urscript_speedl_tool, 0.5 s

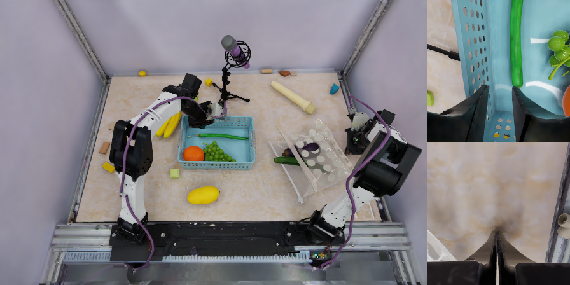R 508 947 475, -1 91 41, 100 1 1, 0. L -66 874 575, 51 85 11, -8 18 -98, 29. Camera 964, -3 87 48, 100 3 0

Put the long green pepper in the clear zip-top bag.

speedl(in_tool([0.000, 0.000, 0.000, 0.00, 0.00, 0.00]), a=5) # right
rq_move(255) # right
speedl(in_tool([-0.027, 0.008, 0.041, -0.01, -0.01, -0.05]), a=5) # left
rq_move(174) # left
